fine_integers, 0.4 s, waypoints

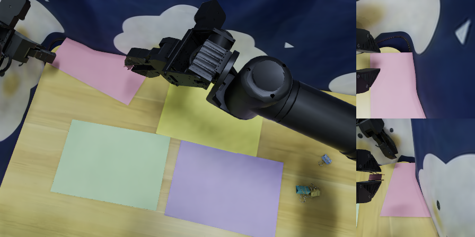R 463 194 205, 21 70 -68, -20 -65 -73, 17. L 511 490 72, 37 1 -93, -34 -93 -15, 29. Camera 174 33 793, 29 6 -96, 19 -98 0
46260,19420,20501,-22954,3468,-1432,1666,51078,48966,7244,-29537,5645,-5610,2872

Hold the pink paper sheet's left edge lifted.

46255,19429,20504,-22973,3450,-1454,1443,51569,50626,6568,-29516,4913,-5538,2806
